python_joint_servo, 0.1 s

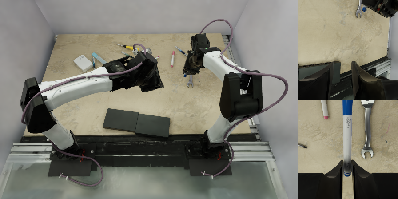R joints 8 95 68 -31 2 26, 386 -235 100, 52 5 -85, -24 -95 -21, 14. L joints -60 94 82 -34 -13 -59, 235 -76 195, 53 -47 -71, -7 -86 51, 35. Camera -186 -36 830, 49 -1 -87, -1 -100 0
right.servo_j([0.142, 1.651, 1.193, -0.536, 0.030, 0.445])
right.gripper.move(0.014)
left.servo_j([-1.046, 1.642, 1.425, -0.588, -0.227, -1.031])
left.gripper.move(0.035)

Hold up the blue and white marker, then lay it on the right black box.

right.servo_j([0.107, 1.398, 1.016, -0.439, -0.130, 0.428])
right.gripper.move(0.000)
